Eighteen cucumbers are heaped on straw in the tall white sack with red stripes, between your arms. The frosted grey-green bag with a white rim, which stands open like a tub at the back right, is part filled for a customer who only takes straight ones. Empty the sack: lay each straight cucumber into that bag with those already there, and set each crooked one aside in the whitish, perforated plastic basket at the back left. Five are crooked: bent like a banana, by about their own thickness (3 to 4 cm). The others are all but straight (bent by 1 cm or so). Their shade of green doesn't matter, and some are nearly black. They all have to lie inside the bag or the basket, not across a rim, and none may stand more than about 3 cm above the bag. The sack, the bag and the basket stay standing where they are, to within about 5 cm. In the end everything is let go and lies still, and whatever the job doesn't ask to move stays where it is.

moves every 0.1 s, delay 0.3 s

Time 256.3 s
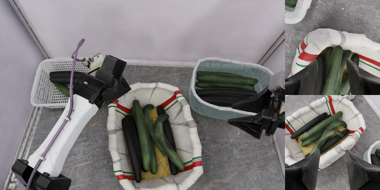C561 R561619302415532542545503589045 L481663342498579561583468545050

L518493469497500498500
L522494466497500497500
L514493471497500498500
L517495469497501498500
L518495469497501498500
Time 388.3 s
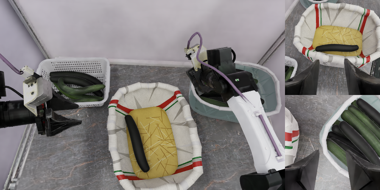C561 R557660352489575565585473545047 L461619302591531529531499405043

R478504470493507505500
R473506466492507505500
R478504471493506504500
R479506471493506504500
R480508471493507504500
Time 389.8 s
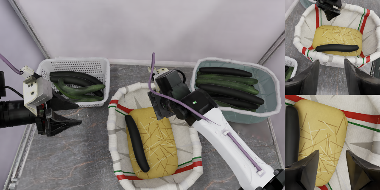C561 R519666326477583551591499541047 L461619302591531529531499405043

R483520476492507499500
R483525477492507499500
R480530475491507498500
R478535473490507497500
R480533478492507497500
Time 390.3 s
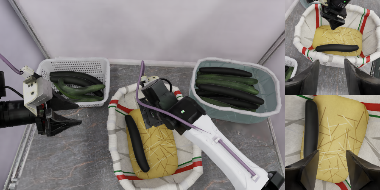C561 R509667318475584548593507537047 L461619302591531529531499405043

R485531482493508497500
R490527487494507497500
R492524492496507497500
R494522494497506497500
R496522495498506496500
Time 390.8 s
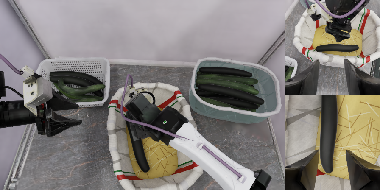C561 R500675308475588541594511534047 L461619302591531529531499405043

R497521496498505496500
R498520497498505496500
R499521498498504495500
R499521497498504495500
R500520497498504495500
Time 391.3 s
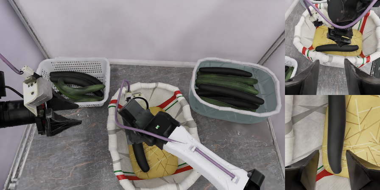C561 R496677306475588540595513530047 L461619302591531529531499405043

R502518498498503495500
R504516500499503495500
R505515501499502495500
R505515502499502495500
R505515501499502495500
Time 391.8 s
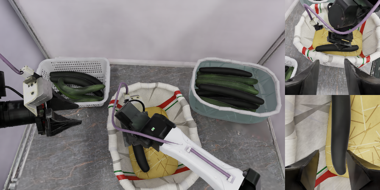C561 R494679305476589539595513528047 L461619302591531529531499405043

R505513501499502495500
R504509500500501497500
R503503500
hold
R499495500
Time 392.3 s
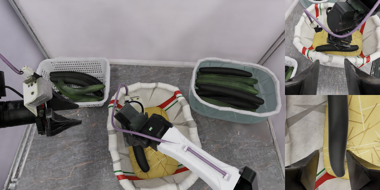C561 R495683305480590539596510526047 L461619302591531529531499405043

R498493501
R498493500
R498494500
R499494500
R499494501
R499494501
R500494500
R502504502499501499505
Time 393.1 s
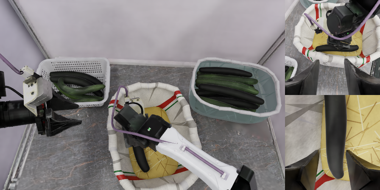C561 R496684305482590539596508526047 L461619302591531529531499405043

R504513503497501497505
R504522503496501495500
R504532502494501493500
R504541502493501491500
R504549502492501489500
R505548502492501489500
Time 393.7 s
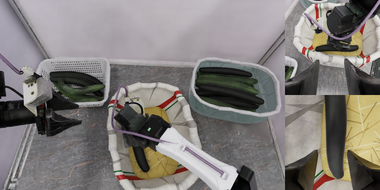C561 R496685305482591538596508526052 L461619302591531529531499405043

R505542501493501491500
R505532502494501493500
R505525502495501494500
R505521502496501495500
R505519501496501496500
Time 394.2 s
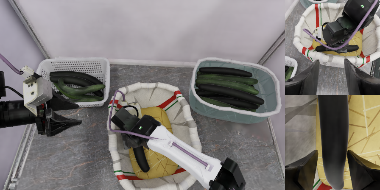C561 R496696305489594532597502526052 L461619302591531529531499405043

R505516502497501496468
R505515502497501496468
R505515501497501496477
R503515501497501497482
R503515501497501497482
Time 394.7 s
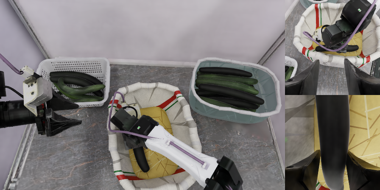C561 R496698305491594532597501526038 L461619302591531529531499405043

R502515500497500497482
R502509500498500498490
R502504500499500500490
R502495500501500502490
R502487500502500503490
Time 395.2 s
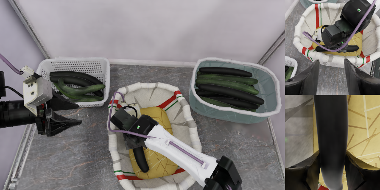C561 R496698305492595531597500526039 L461619302591531529531499405043

R503472501502500503490
R505456502501500503490
R507440503502500503490
R508430504502500504490
R513436500
R517447496
R517467492497499497490
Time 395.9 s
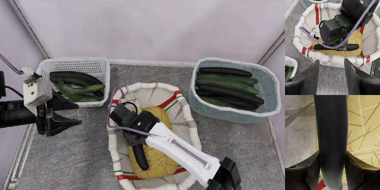C561 R495686307489593534597503525039 L461619302591531529531499405043

R515481491497498497490
R512490490497498497490
R510490492498498499490
R506489494
R504488496
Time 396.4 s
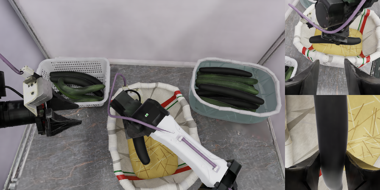C561 R498675308490594533597502524039 L461619302591531529531499405043

R503487497
R503487498
R502487499
R501487500502500503490
R501488500502500503490
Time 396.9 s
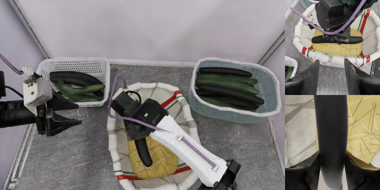C561 R499676306491595531597501525039 L461619302591531529531499405043

R500489500502500502490
R500492500
R500498500
R500503500
R500505500
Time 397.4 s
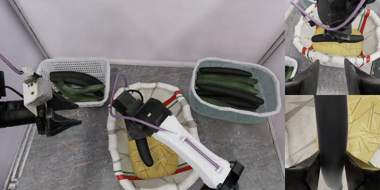C561 R499672306489594532597503525039 L461619302591531529531499405043

R500505500
R500505500
R500505500
R500505500
R500505500
R500505500
R500504500
R500504500
R500503500
R500503501
R499502501
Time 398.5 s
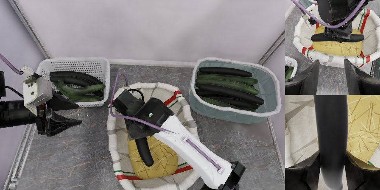C561 R499672306489594532597503525039 L461619302591531529531499405043

hold
hold
R510493505500497500490
R520487509500494500490
R532480512500492500490
R540473513500491500490
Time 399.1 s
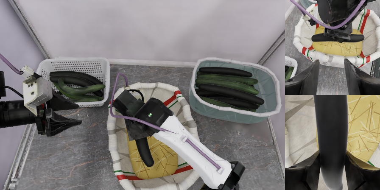C561 R500673306489594532597502526039 L461619302591531529531499405043

R540469508500490501490
R540466504501489501490
R539466502502487501490
R540467503502487501490
R530473501501489501490
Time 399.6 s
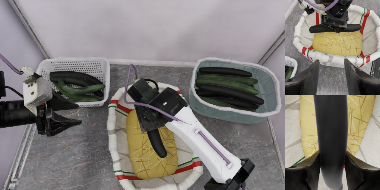C561 R513668313490594531595499531039 L461619302591531529531499405043

R532477503501489500490
R532479505501488500490
R537478508502487500490
R531477506503489502490
R532476508504489502490
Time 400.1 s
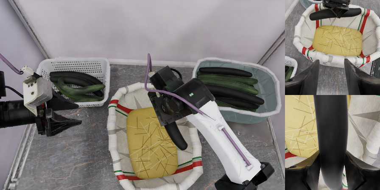C561 R526663316489594531591497541039 L461619302591531529531499405043

R532477509504487502490
R536479512504485501490
R528483508504487502490
R529486510504487501490
R529489511503485500490
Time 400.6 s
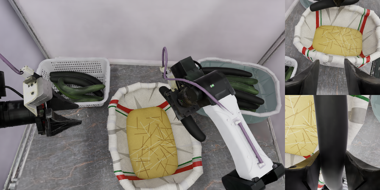C561 R540659322488594531586494550039 L461619302591531529531499405043

R532491514503483500490
R524492512503486501490
R526496515503486501490
R525500516502485501490
R528503520502483501490
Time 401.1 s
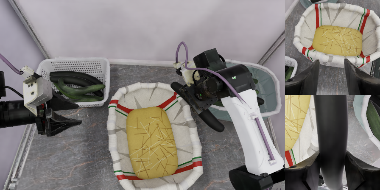C561 R555658328488594532580490559039 L461619302591531529531499405043

R520504518502485501490
R522508521502485501490
R520512523502483501490
R523515527502482501490
R518513524502485502490
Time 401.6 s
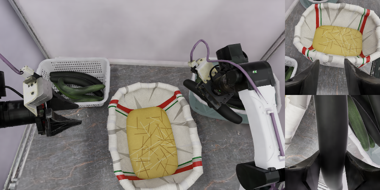C561 R568659332488594532572486568039 L461619302591531529531499405043

R520515526502485502490
R520515526503484503490
R522516528504482503490
R516513523504485503490
R517516523504485503490
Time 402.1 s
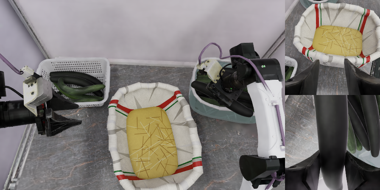C561 R580665339485595528560486579039 L461619302591531529531499405043

R516518524504484503490
R519523526504482504490
R512521521502486504490
R514525521502485504490
R513526521502484505490
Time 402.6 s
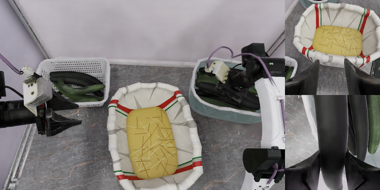C561 R590671345483595527548484586039 L461619302591531529531499405043

R512524521503484505490
R512531521502483506490
R513535519502482506490
R506524515502485506490
R498520511503489506490
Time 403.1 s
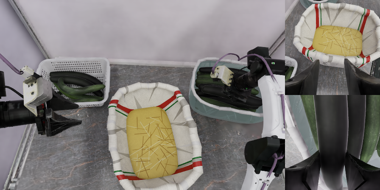C561 R599682350480595522536486592039 L461619302591531529531499405043

R492517507503493506490
R489513505503495507490
R489506504503497506490
R489496504504497506514
R489496504504497506514
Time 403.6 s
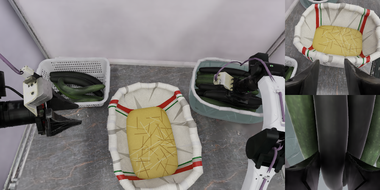C561 R604694352477596518526488596039 L461619302591531529531499405043

R490496503503498506513
R490497502502498506500
R490498501502498506500
R490498500501498506500
R490498500501498506500
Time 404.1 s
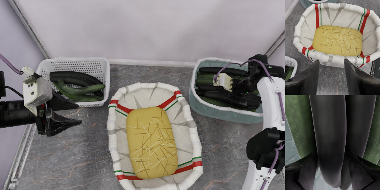C561 R604694353477595520526486596051 L461619302591531529531499405043

R490496500501498505500
R494494498500499504500
R497485496
R500476494
R497466497503506499500
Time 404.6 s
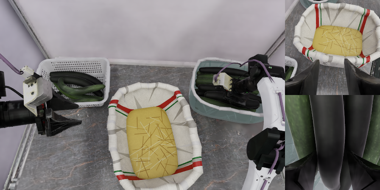C561 R601693354471593522525485596051 L461619302591531529531499405043

R495467499505512499500
R493471501506519500500
R491465508510523500500
R490460516514525500500
R491461520516527500500
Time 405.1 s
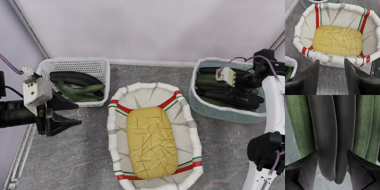C561 R600683355472591530530479593051 L461619302591531529531499405043

R494466522516528501500
R496470524517529501500
R498472525517530502500
R498472526518530502500
R500473524518530503500
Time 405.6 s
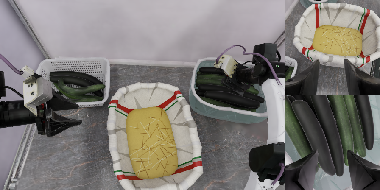C561 R594670360479583552552464578051 L461619302591531529531499405043

R501475522519529503500
R504481517514523502500
R506484513511517501500
R508486511508512500500
R508490507505510499500
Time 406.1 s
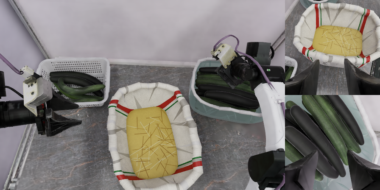C561 R591665366492573568570456556051 L461619302591531529531499405043

R507492504504508498500
R507493504503507498500
R505493503503506498500
R503495502502504498500
R501496501502502499500
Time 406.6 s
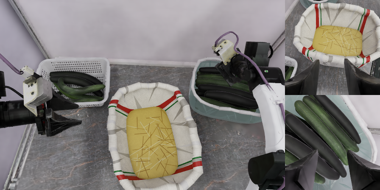C561 R592663368496570572574454549051 L461619302591531529531499405043

R500497501
R500497500
hold
hold
R500502499
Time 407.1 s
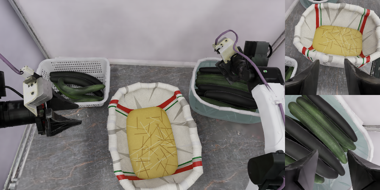C561 R593661369500568573575452544051 L461619302591531529531499405043

R500502499
R500502499
R500502499
R500502499
hold
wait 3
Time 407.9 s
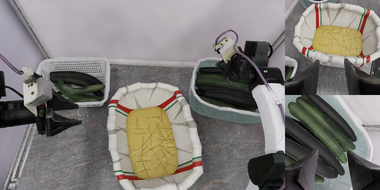C561 R593661368500568573575452545051 L461619302591531529531499405043

hold
hold
hold
hold
hold
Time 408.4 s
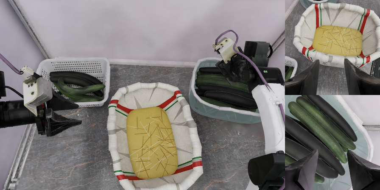C561 R593661368500568573575452545051 L461619302591531529531499405043

hold
hold
hold
hold
hold
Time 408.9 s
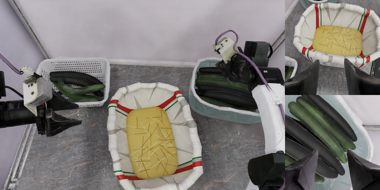C561 R593661368500568573575452545051 L461619302591531529531499405043

done
